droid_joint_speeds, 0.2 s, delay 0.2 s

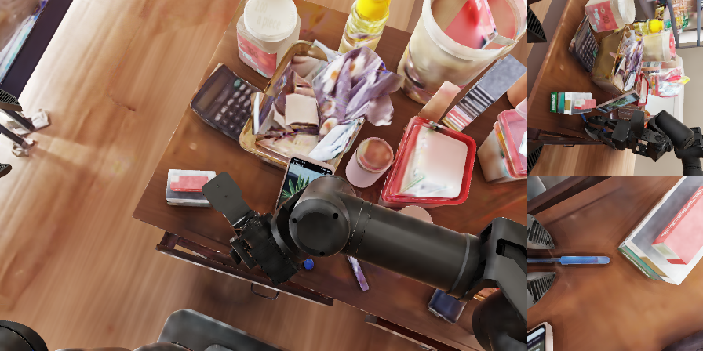R joints -82 -22 94 -111 -132 56 -58, 300 52 16, 13 22 -97, 87 -49 0, 25. L joints 51 56 60 -104 51 4 -87, 291 418 205, 32 -88 -34, -94 -35 0, 94. Camera 195 -18 851, 26 10 -96, 36 -93 0

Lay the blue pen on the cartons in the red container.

[-0.01, 0.01, -0.01, 0.00, -0.02, 0.00, -0.01, 0.74, 0.00, 0.00, 0.00, 0.00, 0.00, 0.00, 0.00, 0.00]
